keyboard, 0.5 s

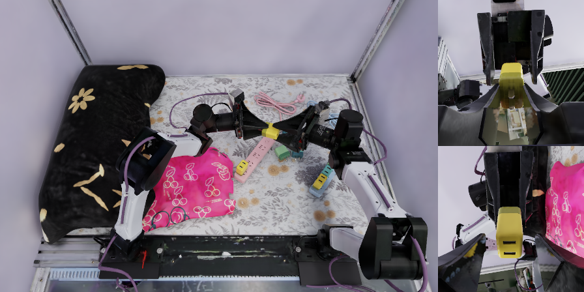R 168 705 471, -82 17 55, 17 98 -5, 57. L 128 713 489, 99 -15 1, -15 -99 4, 27. Camera 964, -1 86 51, 100 1 0

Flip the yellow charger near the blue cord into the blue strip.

R> x40 L> x15
